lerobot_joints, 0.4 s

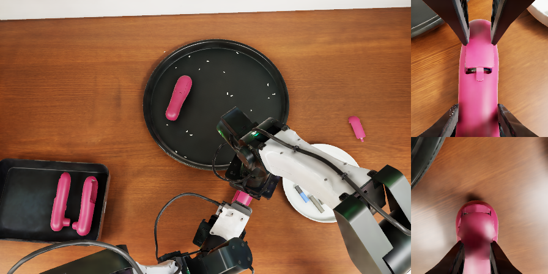R joints 37 111 72 -54 -7 65, 255 -28 48, -10 9 -99, -46 -89 -3, 21. L joints -67 92 17 29 -32 -26, 192 6 32, 70 -34 -63, -46 -89 -3, 31. Camera 29 37 925, 37 3 -93, 0 -100 -3
{"right_j1.pos": 37.1, "right_j2.pos": 110.5, "right_j3.pos": 72.1, "right_j4.pos": -53.8, "right_j5.pos": -7.0, "right_j6.pos": 65.0, "right_grip.pos": 22, "left_j1.pos": -66.9, "left_j2.pos": 92.3, "left_j3.pos": 16.6, "left_j4.pos": 29.0, "left_j5.pos": -32.3, "left_j6.pos": -25.6, "left_grip.pos": 32}

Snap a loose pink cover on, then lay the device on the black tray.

{"right_j1.pos": 37.2, "right_j2.pos": 111.0, "right_j3.pos": 71.9, "right_j4.pos": -53.2, "right_j5.pos": -7.6, "right_j6.pos": 65.0, "right_grip.pos": 9, "left_j1.pos": -66.8, "left_j2.pos": 92.0, "left_j3.pos": 16.6, "left_j4.pos": 29.1, "left_j5.pos": -30.0, "left_j6.pos": -25.6, "left_grip.pos": 18}
